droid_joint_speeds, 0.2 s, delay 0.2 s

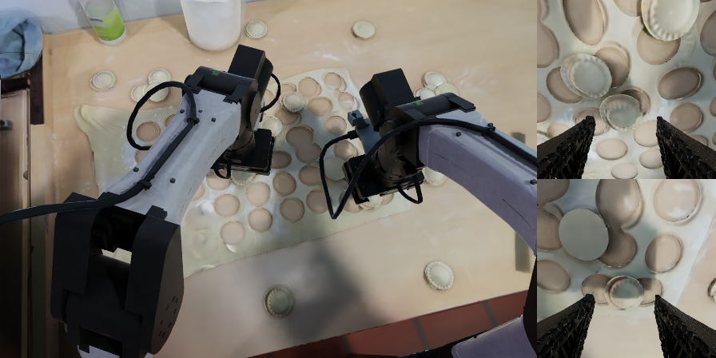R joints 5 98 62 -49 0 -1, 309 -204 38, 8 1 -100, 8 -100 0, 63. L joints -30 128 105 -61 -1 -11, 398 5 39, 9 -4 -100, -34 -94 1, 63. Camera 94 23 696, 37 -8 -92, -21 -98 0

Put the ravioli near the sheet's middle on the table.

[0.00, 0.11, 0.01, 0.00, 0.00, -0.02, 0.33, -0.01, 0.07, 0.01, -0.01, -0.01, -0.01, 0.33]
